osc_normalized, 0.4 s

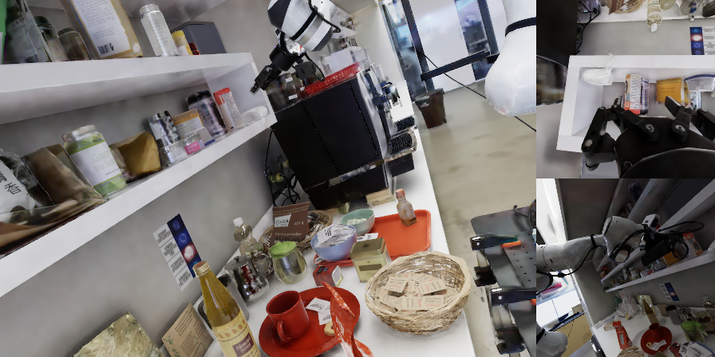R 676 -386 586, 89 -7 -45, 6 100 -3, 88. Camera 253 757 551, 39 -90 -20, -88 -30 -37

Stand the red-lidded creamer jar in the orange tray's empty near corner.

[0.053, -0.007, 0.007, 0.007, -0.001, 0.004, -1.00]
